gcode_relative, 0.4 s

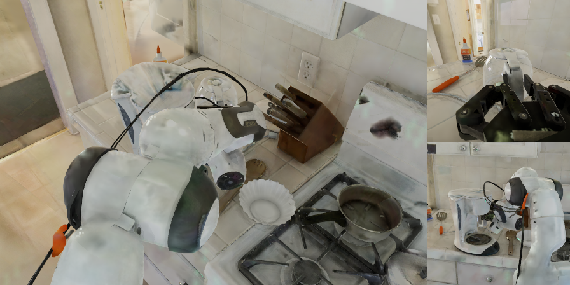R 799 259 114, 79 60 -13, 60 -80 0, 34. Camera 18 -226 816, 62 40 -68, 55 -84 0

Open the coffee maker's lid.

G91 G1 X-12.5 Y-9.7 Z0.7 A0.1 B-0.1 C0.1 S48.2
